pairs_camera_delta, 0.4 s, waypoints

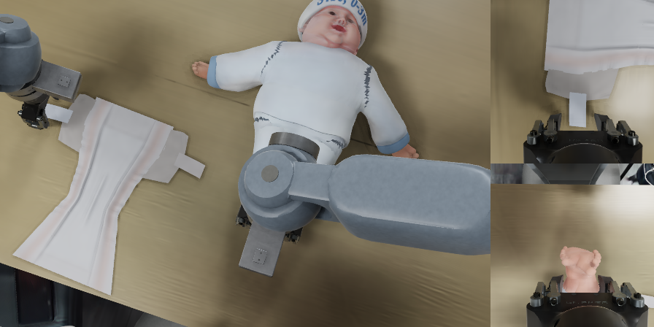R 34 105 960, -2 26 97, -95 -30 6, 52. L -357 -96 1122, -10 18 98, -27 94 -20, 51. Camera 1090, 0 -20 -98

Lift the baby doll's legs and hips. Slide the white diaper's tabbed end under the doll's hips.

R: position x=+0 y=+0 z=+0 grip=-40 | L: position x=+0 y=+0 z=-1 rotation rx=+0.0 ry=+0.1 rz=+0.4 grip=-27
